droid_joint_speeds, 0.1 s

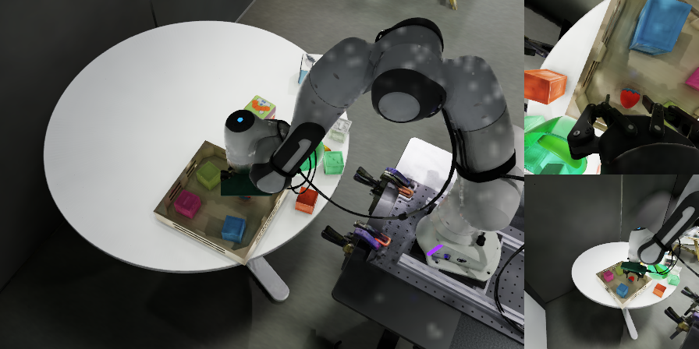R joints 4 35 8 -122 -11 154 83, 546 130 33, -2 0 -100, 88 48 -2, 75. Camera 178 661 1240, 26 -43 -87, -87 -50 -1

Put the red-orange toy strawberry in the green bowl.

[0.01, 0.03, -0.01, 0.01, 0.00, 0.02, 0.00, 0.15]
